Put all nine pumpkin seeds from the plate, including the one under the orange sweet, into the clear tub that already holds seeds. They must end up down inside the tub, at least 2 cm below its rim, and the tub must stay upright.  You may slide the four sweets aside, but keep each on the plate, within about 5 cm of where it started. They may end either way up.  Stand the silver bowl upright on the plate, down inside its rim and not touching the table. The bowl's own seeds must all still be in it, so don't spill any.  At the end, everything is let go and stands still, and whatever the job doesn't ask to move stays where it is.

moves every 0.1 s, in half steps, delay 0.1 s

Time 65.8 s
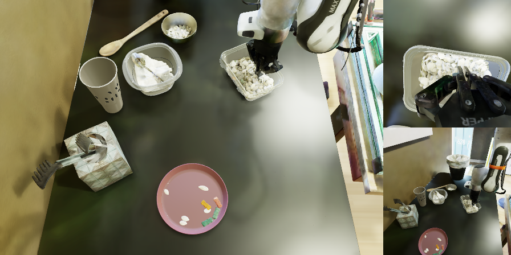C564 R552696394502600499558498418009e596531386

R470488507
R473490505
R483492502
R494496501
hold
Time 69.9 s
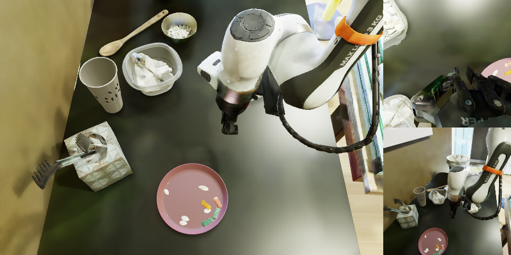C564 R520682336497600498499498400023e596531361

R461534428499522498500
R455536417497524499500
R465534435499520498500
R465540430499520498500
R462544430498522496500
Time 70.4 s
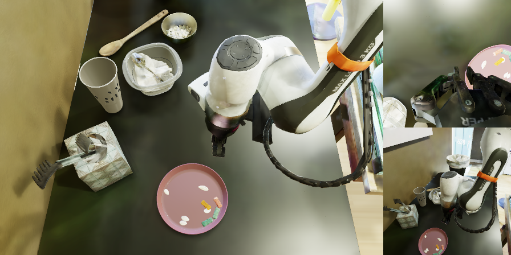C564 R515684324497600498488498401023e592536355

R459546424498524496500
R466544437499520498500
R470548444499518498500
R475550454499516498500
R478550460499514498500
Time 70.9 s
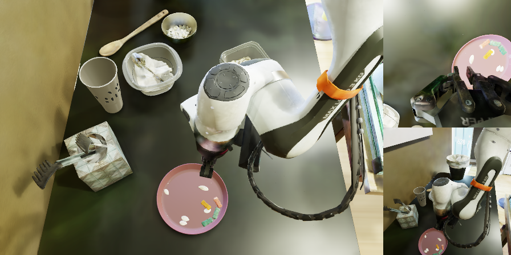C564 R509688314496600498477497403023e588541349

R481548465499512498500
R484544470499510498500
R488540473499510498500
R489538476498510496500
R490536478498508496500
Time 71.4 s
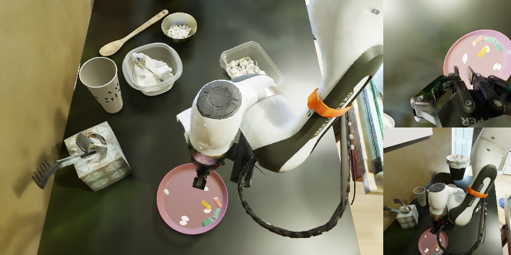C564 R506692309496600497472496404023e585546346

R491534480499508498500
R493534479499508498500
R497532481499506498500
R500528487
R500526491
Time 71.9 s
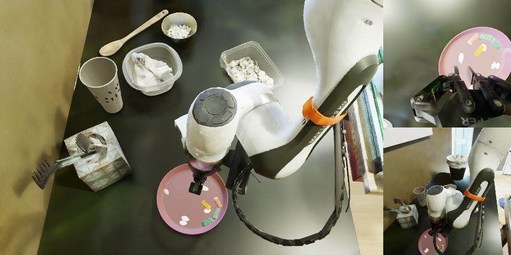C564 R505693307496600497470496405023e584548344

R501524493
R502522495
R503522494
R502520495
R500516496
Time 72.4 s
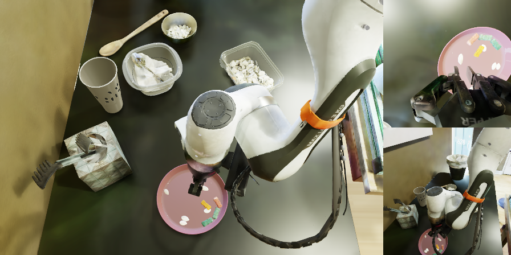C564 R505695306497600497468496405023e584549344

R498508496
hold
hold
R499496503
R501496502
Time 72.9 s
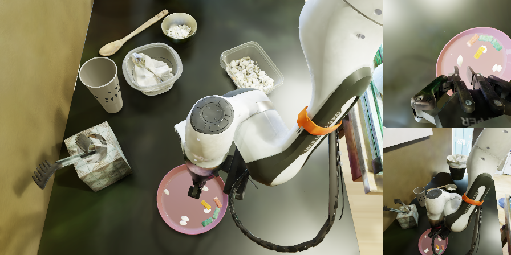C564 R505697306497600497468496405023e583551342

R503496501
R503496501
R503496501
R503496501
R503496501
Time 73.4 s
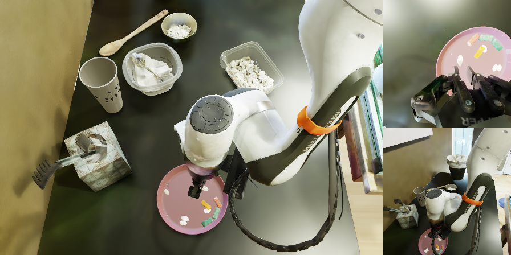C564 R505697306497600497468496405023e583551342

R503496501
R510508497500498500500
R517518493500496500500
R520524491
R519526490498496501500
R513530491
R508530493
R504532498
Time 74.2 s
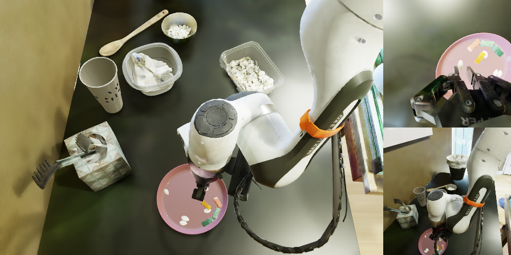C564 R507699305497600497470496405023e583551342

R503532496
R501532497
R500530496
R497524495
R496518493
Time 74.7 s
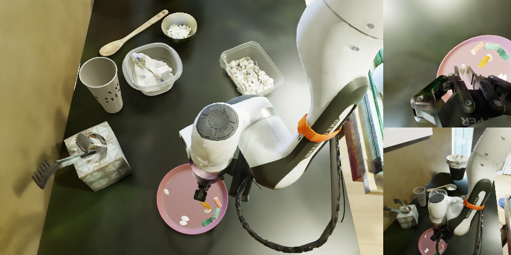C564 R508703305497600497470497405023e582553341

R494514494
R493510492
R493510492
R496510493
R497510495
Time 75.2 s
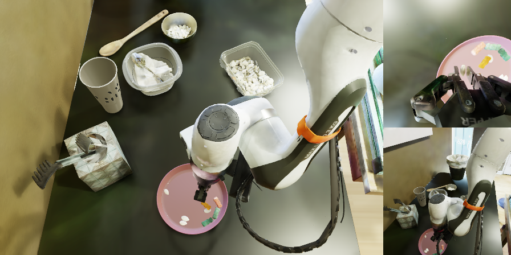C564 R508704305496600497471496405023e582554341

R496506497
R497502499
hold
hold
hold
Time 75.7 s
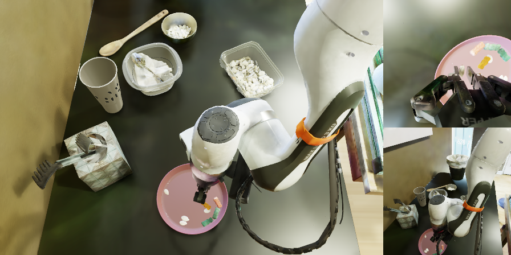C564 R507704304496600496471495405023e581555341

hold
R501502502500500500477
R501502502500500500477
R501502502502500499480
R501502502502500499490
R501502502502500499490
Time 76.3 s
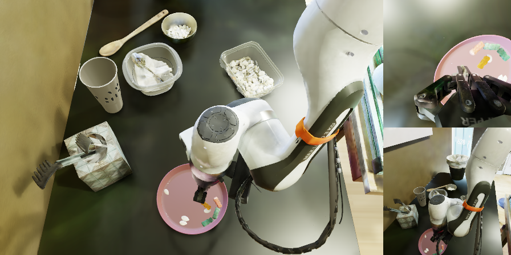C564 R507704304496600496470495405010e582553342

R501502502502500499490
hold
R509456520
R515412537
R527402563
R542398582
R557408597
R557430581
R561446583503496496490
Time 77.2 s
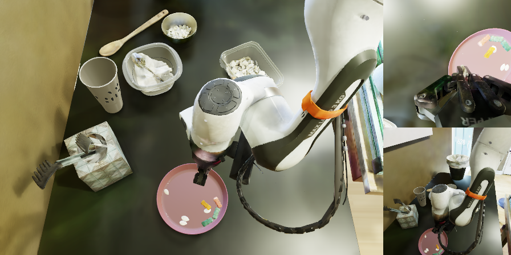C564 R509693316496600497470496405010e585545347

R561454583
R562458589
R552462576
R550460580
R551458582
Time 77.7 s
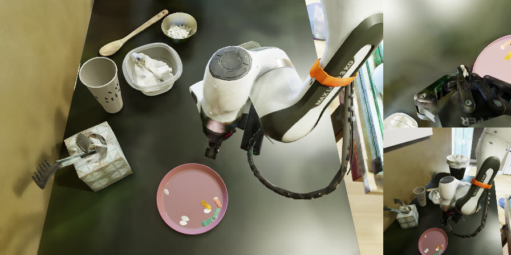C564 R516690331499600498471498404010e590538355

R554456587
R547458575
R548458576499498503490
R549458578
R553458585
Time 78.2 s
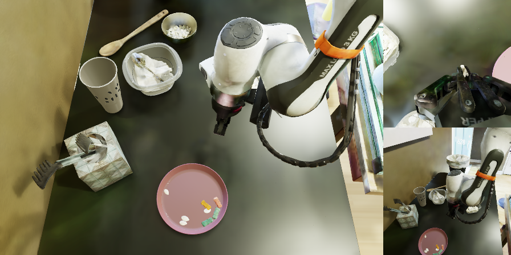C564 R521687344499600498471498404010e593533361

R548460572
R549460574499498503490
R548460576
R551460582
R544462569
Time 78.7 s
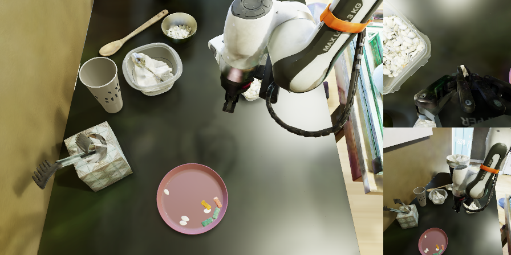C564 R527685359500600499472499404010e597529367

R546464573
R548466576499498503490
R550468584
R542470570
R543470572
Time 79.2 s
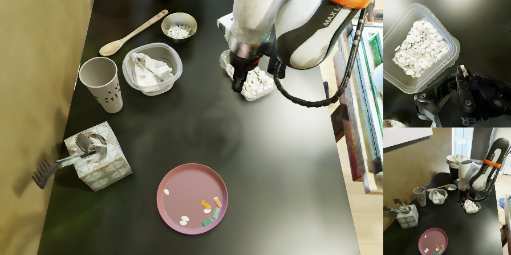C564 R534683375501600499472499404010e601526373

R546472573
R548472581500498504490
R543474568
R541486569
R541498569
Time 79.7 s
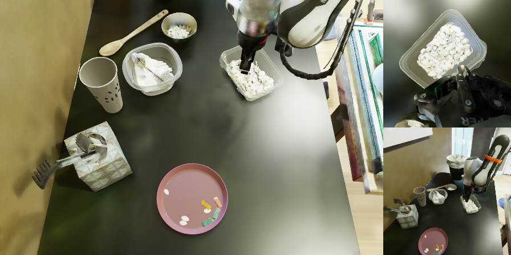C564 R539682388502600499472499404010e604524377

R542508570502498504490
R537506560
R526522540
R516532521
R509540509
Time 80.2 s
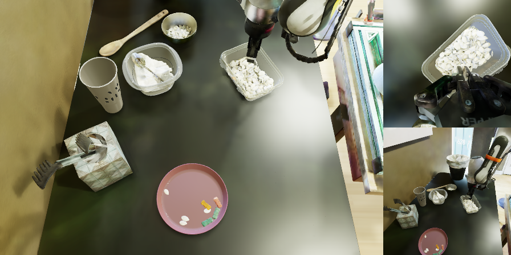C564 R545686398502600499472500404010e602526381

R506540503
R504534503
R499526503
R496520505
R494516506
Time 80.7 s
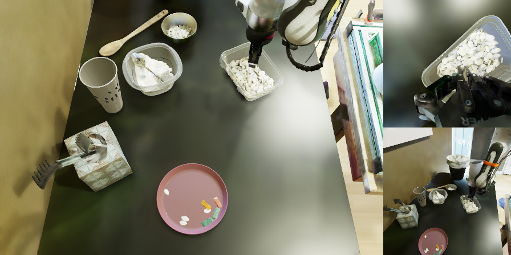C564 R547693399502600499473500404010e597529383

R494514506
R494514506
R493508504
R492504502
R493498499
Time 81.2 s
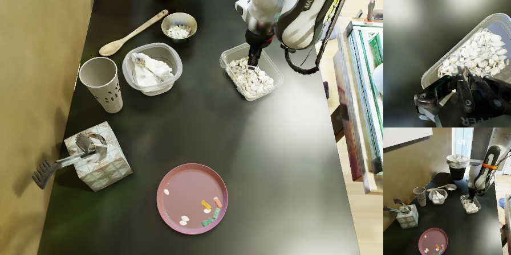C564 R547696400502600499473500404010e595531384

R493494499
R493492499
R494492501
R496492500
R498494501
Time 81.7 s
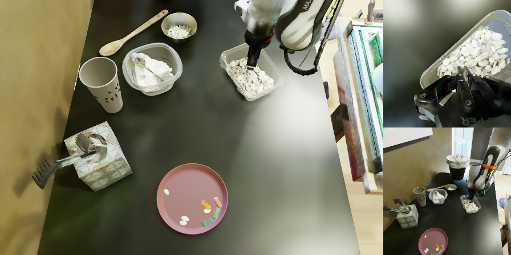C564 R546696400501600500473500404010e594532384

R502494499
R502494499
R504494498
R504494498
R504494498
R504496498
R504496500
R506498499
R504498500
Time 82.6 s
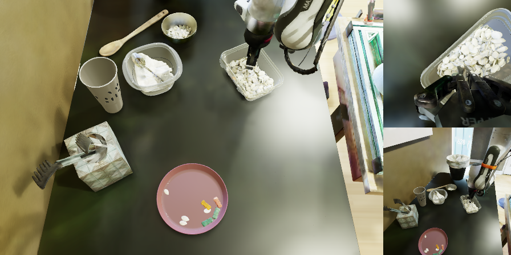C564 R546696400500600500473500404010e595532384

hold
hold
hold
hold
hold
R500500500500500500514
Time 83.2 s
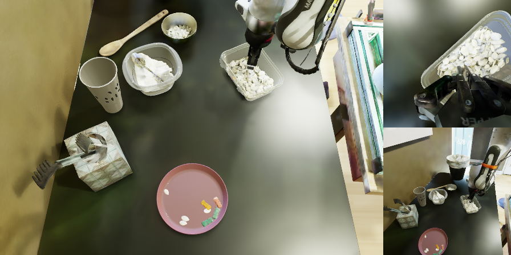C564 R546695399500600499473500404010e596531384

R500500500500500500513
R494454494500500500513
R491408487
R478400464
R468404440
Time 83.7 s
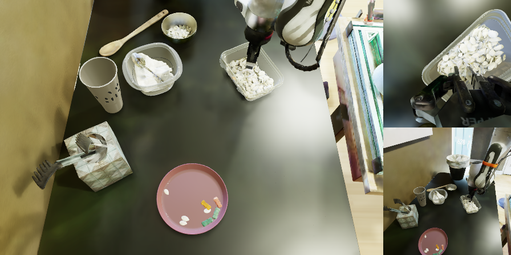C564 R544689399499600499473499404023e599528382

R463424422
R477456440
R473482442
R465498444503502494500
R454506436503502494500
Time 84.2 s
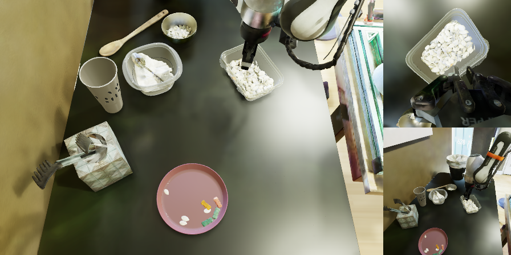C564 R537678385498600498474498403023e607523376

R455508447503500494500
R448514442504500495500
R444520439504502495500
R437522429503502494500
R446524443503502494500
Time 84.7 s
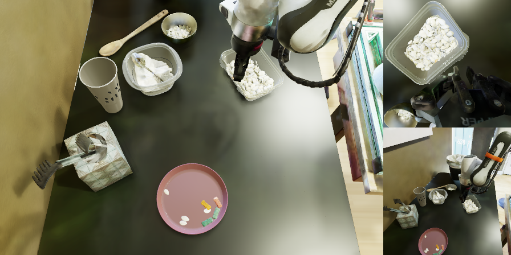C564 R531678374498600498475498403023e605524372

R444526439503502494500
R441528436504502495500
R437528429504502495500
R445528441504502495500
R446530438504502495500
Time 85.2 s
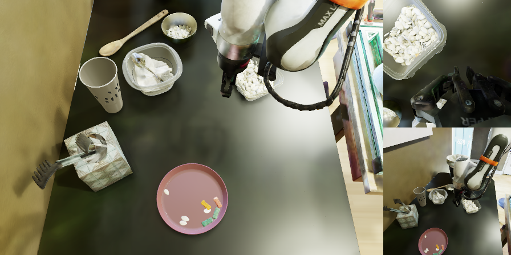C564 R522679362498600497475497403023e600527368

R443532436506502494500
R437532429506502494500
R445530441506502494500
R444532439504502495500
R443534436506502494500
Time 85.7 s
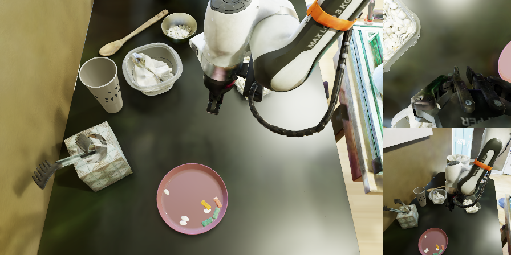C564 R513680349499600497475497403023e594532363

R437534429506502494500
R448534442506502494500
R445534436506502494500
R443536436507502496500
R436536428507502496500
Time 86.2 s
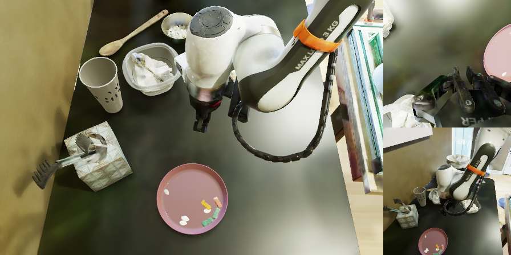C564 R506682338500600497475497403023e589537359

R446536443507502496500
R446538438507502496500
R443538436507502496500
R436538428507502496500
R445536441507502496500
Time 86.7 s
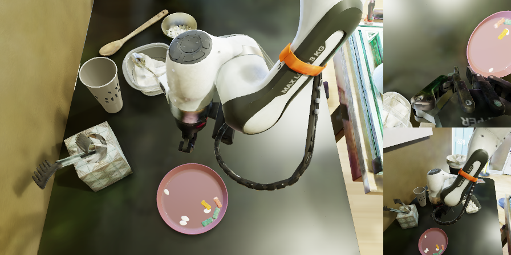C564 R497683326500600496476497403023e585543354

R444542439507502496500
R443548437507502496500
R442552434508502498500
R449550443508502498500
R455554449508502498500
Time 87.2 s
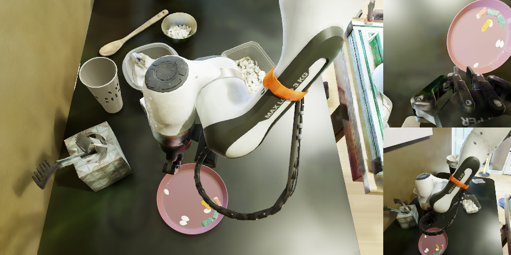C564 R489686314500600496476496403023e580551349

R459556458508502498500
R463554465508502498500
R469552471510502497500
R473550476510502497500
R478546480510502497500
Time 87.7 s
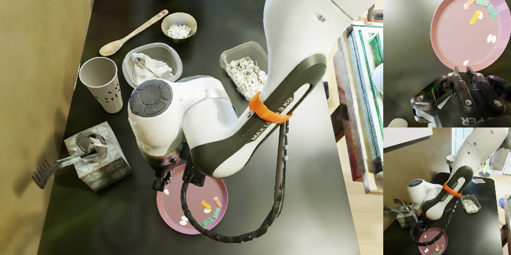C564 R484690307501600496477496403023e576559346

R482542483508502498500
R483540484508502498500
R485538485508502498500
R486538487509504500500
R490536490509504500500
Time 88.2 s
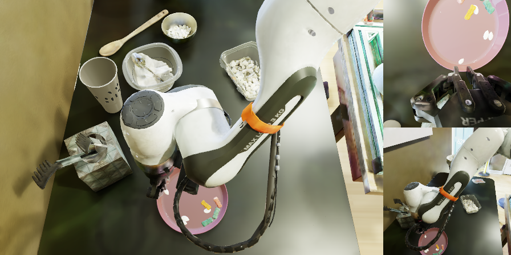C564 R481693304501600495477496403023e575564344

R494534494511504499500
R496532497510502497500
R496528502510502497500
R497528504509502500500
R497528504509502500500
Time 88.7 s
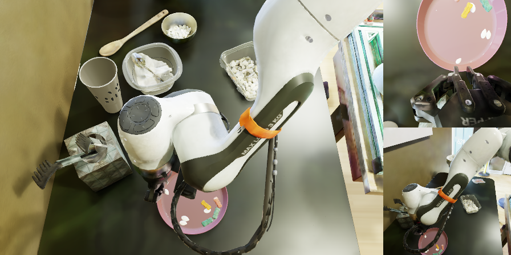C564 R481694303501600496476497403023e574566343

R499526503508502498500
R498520501506502499500
R496510502
R496500502
R499494503
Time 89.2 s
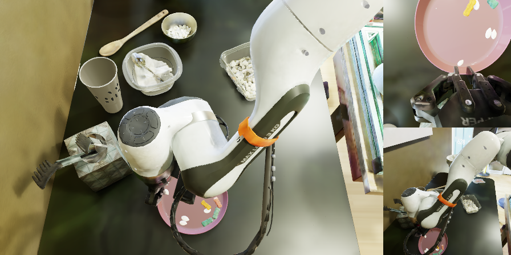C564 R480698303502600500475500403023e573569342

R501492502
R504494503
R505496502
R505496502
R505496502
R505496502
R505496502
R505496502
R514508497500504500500
R522516495499508498500
R527522492500512500500
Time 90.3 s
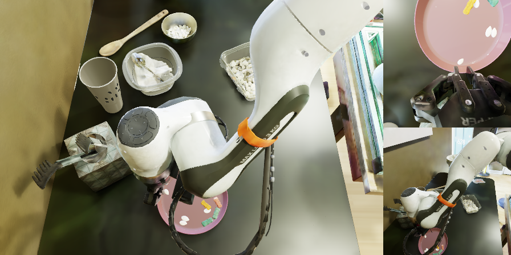C564 R481698303502600500473501404023e573570342

R522520490498510501500
R513520491499508503500
R504520495497504504500
R498522496
R495524498
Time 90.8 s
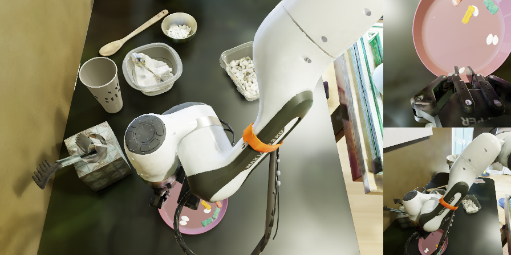C564 R484701302504600501471502404023e574570341

R494528497
R493530495
R492528493
R490522494
R489518492
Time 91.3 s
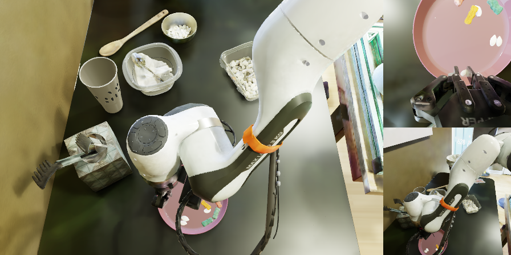C564 R485703303504600501471502404023e574571341

R489516492
R489514492
R492514493
R494510494
R495506496
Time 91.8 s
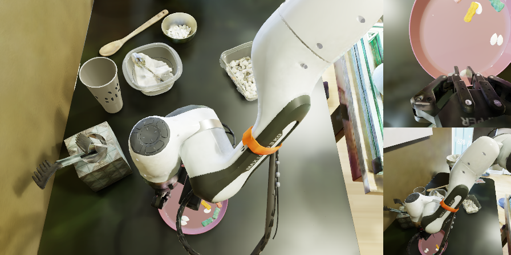C564 R484704302502600500470500405023e573571341

R495502496
R496502497
R496502497
R496502497
hold
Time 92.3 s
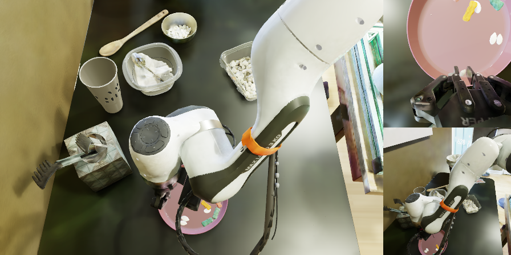C564 R484704302502600499470500405023e573572341

hold
hold
hold
hold
R503502501501500497477
